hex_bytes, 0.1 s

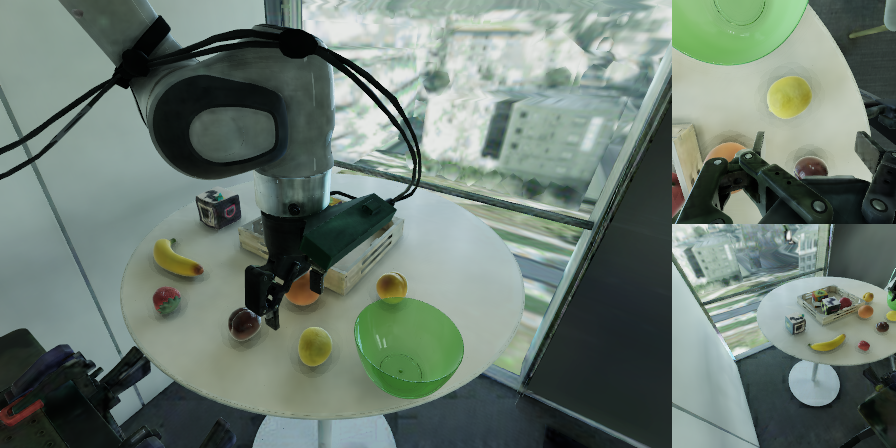R -50 343 353, -1 100 -2, -60 -2 -80, 88. Camera 449, 1 50 87, 100 -2 0

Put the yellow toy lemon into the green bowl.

7FF8027F8800800800000
